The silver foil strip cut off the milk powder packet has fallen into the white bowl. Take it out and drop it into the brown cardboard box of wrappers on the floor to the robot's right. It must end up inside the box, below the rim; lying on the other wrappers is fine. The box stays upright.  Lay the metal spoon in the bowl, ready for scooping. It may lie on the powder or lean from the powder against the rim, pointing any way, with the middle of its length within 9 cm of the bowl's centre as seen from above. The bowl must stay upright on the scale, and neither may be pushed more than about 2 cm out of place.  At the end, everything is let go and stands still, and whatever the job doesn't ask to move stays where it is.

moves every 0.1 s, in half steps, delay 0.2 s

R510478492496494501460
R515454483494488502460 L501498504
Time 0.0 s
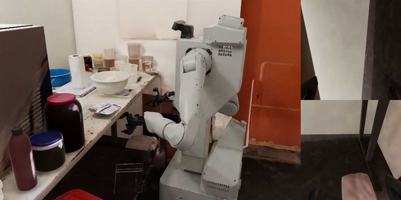C520 R496687755414538535538500592089e641674689 L450684641414536536534593487089e542645525

R527418472490478502463 L501498504
R537400464486470502484
R538386461487470505500
R537388457489470504500
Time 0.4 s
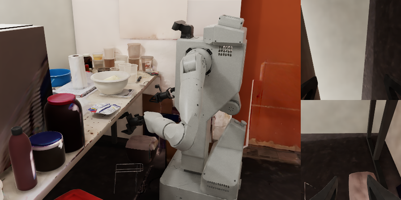C520 R500678751411540523528508596038e646672692 L450684641414536536534593487090e542645525

R522390448489470504500e520492561
R511386448491472506500
R491388445495474509500
R475386443498476512500
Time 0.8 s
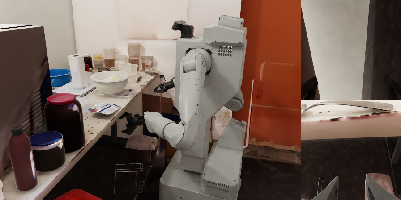C520 R507659743408539503511517598037e652670700 L450684641414536536534593487090e542645525

R455392436501480513500e427532570
R444394436504482516500e415530590
R438400437506484515500
R433404441507486517500
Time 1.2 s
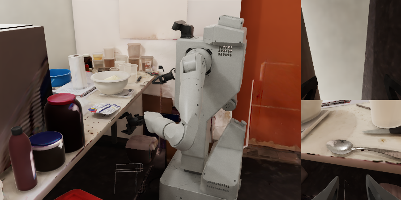C520 R502637731407533487494521598037e642674713 L450684641414536536534593487090e542645525

R428404434509484516500e377502640
R422398430509484516500e354496636
R413396418510482515500e327484643
R402392412512480514500e299472643
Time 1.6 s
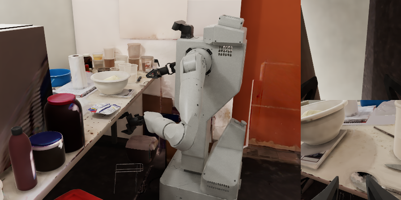C520 R493624722405527481486518597037e629677730 L450684641414536536534593487090e542645525

R402398406513478512500e294456647
R401404404515478509500e290442643
R398408401516478509500e285432636
R415422418516482507500e319428629
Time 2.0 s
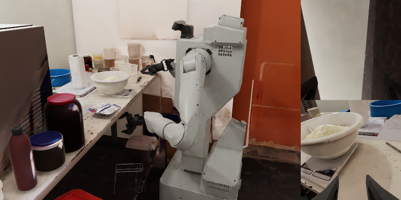C520 R483613713406522475478515596037e610676744 L450684641414536536534593487090e542645525

R429434430513484506500e346426620
R424440425516484502500e340422607
R419444421517482500500e334420591
R414446416517480500500e327418574
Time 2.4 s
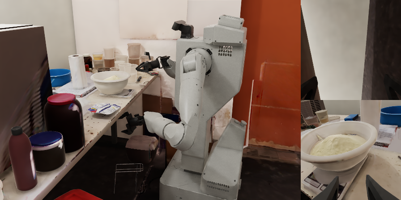C520 R475606705407521469471512595037e594672755 L450684641414536536534593487090e542645525

R425454427515482500500e353420568
R421460422516480498500e349414559
R418466419517480495500e347412549
R414470414519478493500e345404543
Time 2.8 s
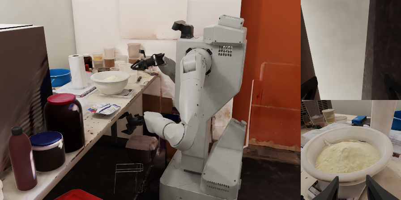C520 R467602696410523464465508593037e578665762 L450684641414536536534593487090e542645525

R428474428517482493500e370408541
R424480425520480492500e367398540
R423484421524476490500e365380544
R422488424527474487500e369368544
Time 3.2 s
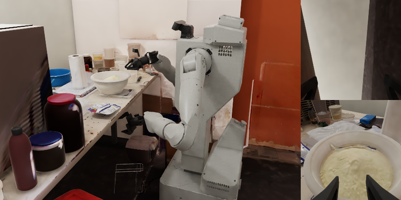C520 R459600688413527459458504591037e565657767 L450684641414536536534593487090e542645525

R419494423533470485500e363338551
R417498421540466482500e358306555
R416504426547462479500e360272559
R414508431552458475500e360240559
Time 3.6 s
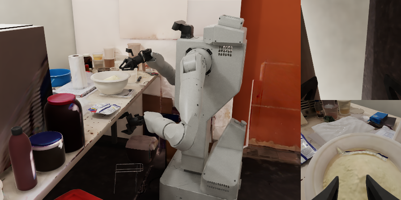C520 R450600678420536452449499586037e549644772 L450684641414536536534593487090e542645525

R413514438560456472500e362206553
R411518445565454469500e365172544
R412522452571450467500e368142531
R409524461579448466500e372116513
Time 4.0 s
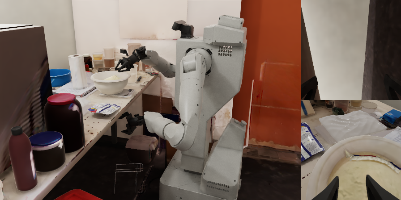C520 R445601670428545447438493578037e539629776 L450684641414536536534593487090e542645525

R408528470585446464500e376098492
R407530479590444462500e382086470
R413526494584452466500e400102465
R412526507588452467500e407100447
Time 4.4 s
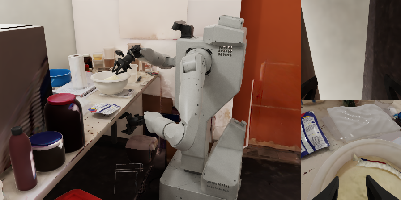C520 R442603663438555444428488569037e530613778 L450684641414536536534593487090e542645525

R413524520588454467500e417106432
R415522530589456469500e427120420
R419516541581462472500e440150421
R422512548582464473500e447168411
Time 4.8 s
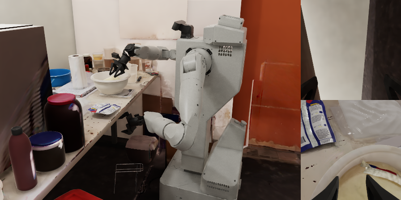C520 R439606656449565444419485557037e522596776 L450684641414536536534593487090e542645525

R423510555580466474500e454190402
R426508558578468475500e457214394
R431504558575470476500e464246394
R438500560564478483500e473286405
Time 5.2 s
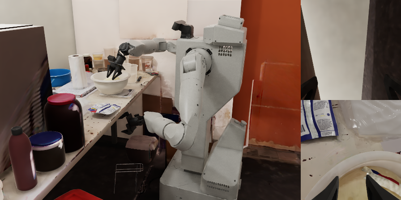C520 R436609654459576450412482544037e517578772 L450684641414536536534593487090e542645525

R448494558555484487500e483326421
R458488551541490490500e491366439
R469480541528494495500e497404456
R477474524518498501500e500442474
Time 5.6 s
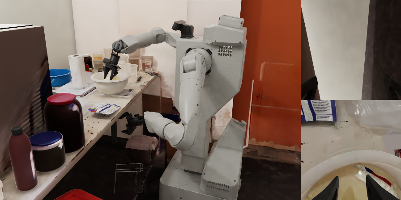C520 R432612656468586461407481533037e513560765 L450684641414536536534593487090e542645525

R490480506506500504500
hold
R502512506
R501508504
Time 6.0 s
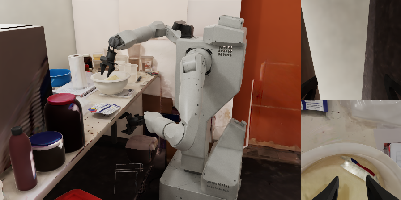C520 R427607660470591471407478528037e513548760 L450684641414536536534593487090e542645525

R501504504
hold
hold
hold
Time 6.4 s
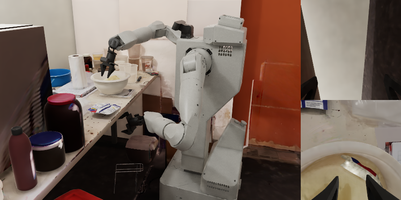C520 R427609661470591471407479528037e512549760 L450684641414536536534593487090e542645525

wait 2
R502504499
R501508497
R501512497
R501516497
R501516497
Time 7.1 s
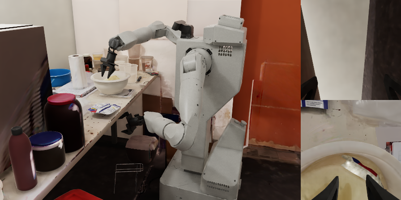C520 R428610661470591471407478528037e512549760 L450684641414536536534593487090e542645525

R500514496
R500514494e494524500
R500514494e494526500
R502516495
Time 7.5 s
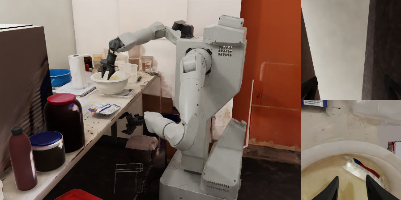C520 R428612661470591472407478528037e512551760 L450684641414536536534593487090e542645525

R503516497
R500512496
R499512496
R500514496
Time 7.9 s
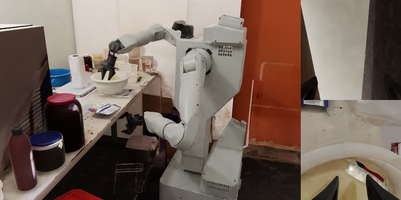C520 R428615660470591471407479528037e511554760 L450684641414536536534593487090e542645525

R500514496
R500516496
R500516494
R500514496
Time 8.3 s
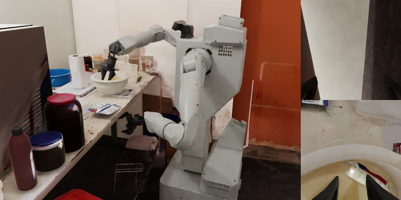C520 R428617659470591471407479529037e511556760 L450684641414536536534593487090e542645525

R500514494
R499512492
R498512490
R498510490
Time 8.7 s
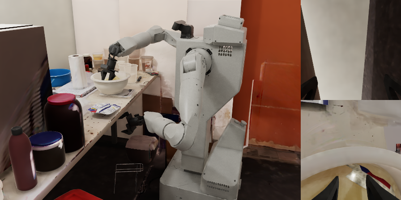C520 R428619659470591471407479529037e510557760 L450684641414536536534593487090e542645525

R496506491
R496506491
R494504491
R494506491
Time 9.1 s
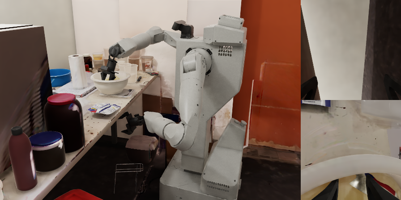C520 R428621657471591471406479528037e509558758 L450684641414536536534593487090e542645525

R494504491
R500500500
R500500500
hold
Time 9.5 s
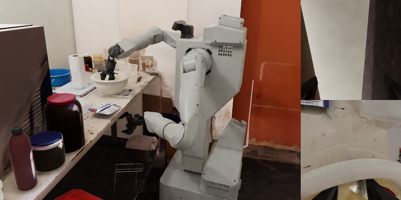C520 R427622656471591472407479528037e508559758 L450684641414536536534593487090e542645525

hold
R499500496
R498500494
R499500496500500500495
R499500498500500500495
R499500498500500500495
R499500498500500500495
R499500498500500500495
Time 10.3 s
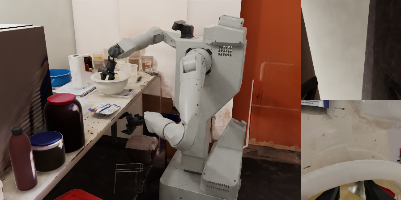C520 R427622656471591472407479528032e508559757 L450684641414536536534593487090e542645525

R499500498500500500495
R499500498500500500495
R499500498500500500495
R500494500500500500508
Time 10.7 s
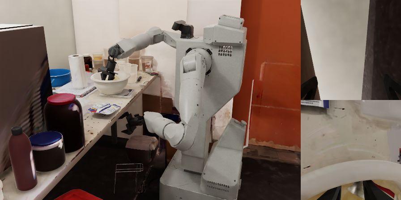C520 R427622656471591472407479528029e508559757 L450684641414536536534593487090e542645525

R500488500
R500474504
R500462506
R501442513
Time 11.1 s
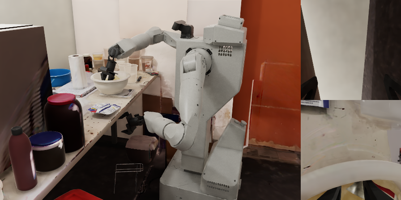C520 R428622656471591472406479528029e508558757 L450684641414536536534593487090e542645525

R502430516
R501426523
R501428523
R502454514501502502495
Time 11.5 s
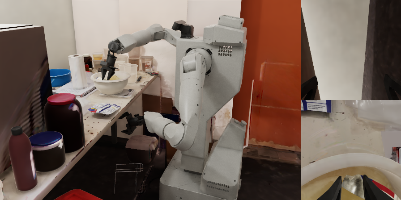C520 R428612657471591471406479528028e510553758 L450684641414536536534593487090e542645525

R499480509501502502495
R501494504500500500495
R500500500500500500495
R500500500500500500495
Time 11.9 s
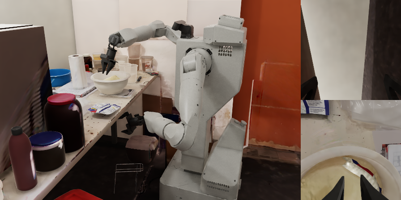C520 R428603659470591472407478528021e512548759 L450684641414536536534593487090e542645525

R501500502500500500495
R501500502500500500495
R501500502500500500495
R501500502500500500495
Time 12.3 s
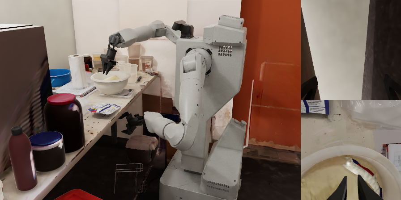C520 R428604659470591472407478528013e512548759 L450684641414536536534593487090e542645525

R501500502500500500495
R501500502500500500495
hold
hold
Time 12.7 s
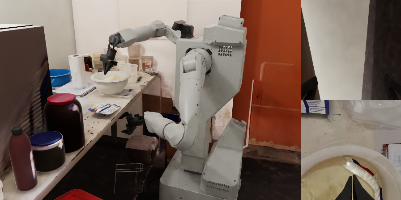C520 R428604659470591472407478528001e512548759 L450684641414536536534593487090e542645525

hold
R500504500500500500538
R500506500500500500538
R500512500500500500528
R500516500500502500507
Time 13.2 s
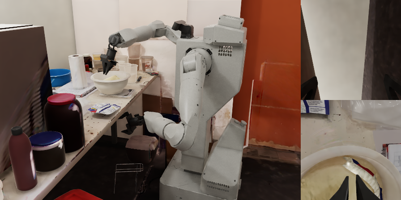C520 R428604659470591472407478528020e512548759 L450684641414536536534593487090e542645525

R502516499
R502516499
R502516499
R500514500
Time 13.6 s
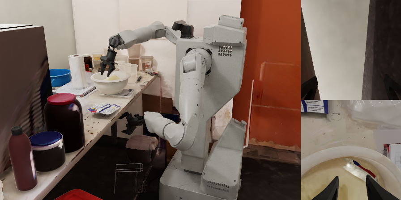C520 R428607659469591472407477528037e512550759 L450684641414536536534593487090e542645525

R501516502
R501516502
R500514500
R500514500499502498500
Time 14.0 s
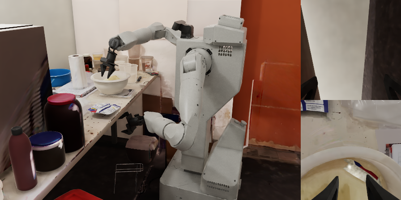C520 R428609659469591472407478529037e511551759 L450684641414536536534593487090e542645525

R500516500
R500516500
R500514500
R500516500
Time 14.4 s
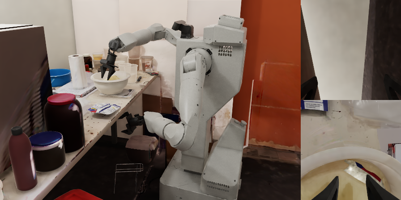C520 R428612659470591472407478529037e511553759 L450684641414536536534593487090e542645525

R500514500
R501516502
R500516500
R500516500
